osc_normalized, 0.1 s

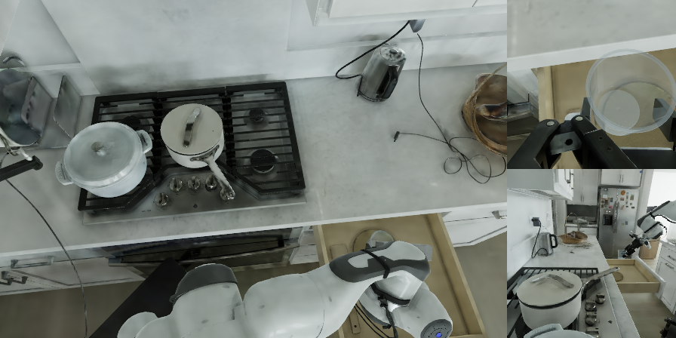R 618 -275 67, 55 42 -73, 58 -81 -3, 62. Camera 195 -135 1050, 35 29 -89, 64 -77 0

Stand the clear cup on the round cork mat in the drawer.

[0.021, -0.024, -0.071, 0.002, 0.001, -0.016, -0.41]
